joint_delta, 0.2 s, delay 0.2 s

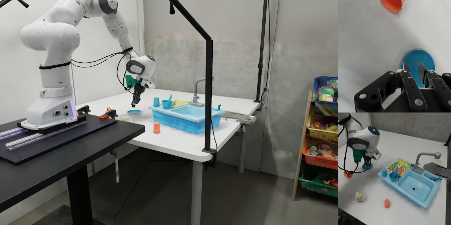R joints 7 48 -7 -106 53 140 2, 601 72 74, 0 44 -90, 70 64 31, 23. Camera -643 -901 468, 84 47 -28, 49 -87 0

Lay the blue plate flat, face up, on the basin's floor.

R409553575536520583157489
